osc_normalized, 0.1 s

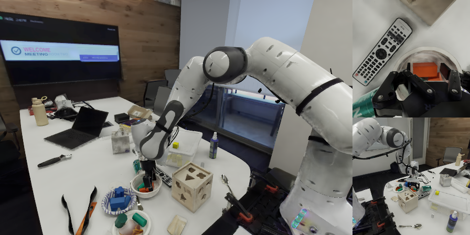R 571 190 48, -11 -12 -99, -68 73 -1, 71. Camera -15 572 669, 70 -63 -35, -66 -75 3

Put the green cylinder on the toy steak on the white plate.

[0.027, 0.012, 0.033, 0.010, -0.026, -0.098, -0.81]
